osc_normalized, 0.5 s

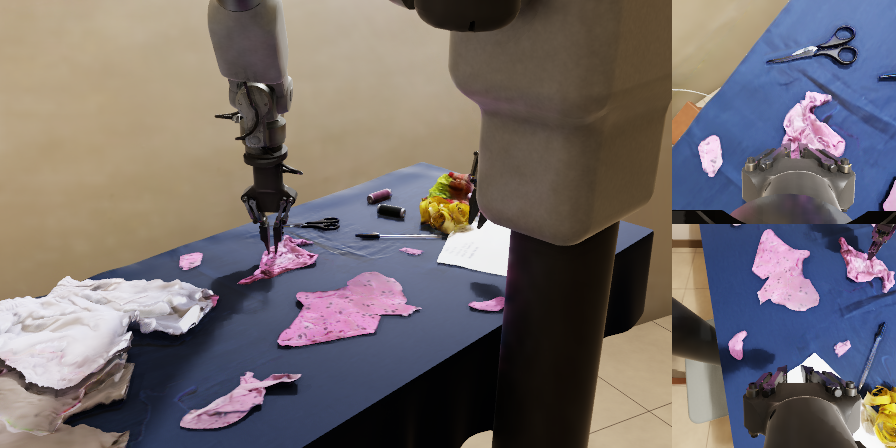R 256 -188 91, 9 37 -93, 97 -25 0, 23. L 524 31 20, 5 -8 -100, -77 -64 1, 12. Camera -498 880 625, 66 -65 -39, -70 -71 0

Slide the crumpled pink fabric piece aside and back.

[0.000, 0.000, 0.000, 0.000, 0.000, 0.000, 0.51, 0.155, 0.097, 0.002, 0.000, 0.000, 0.000, 0.74]
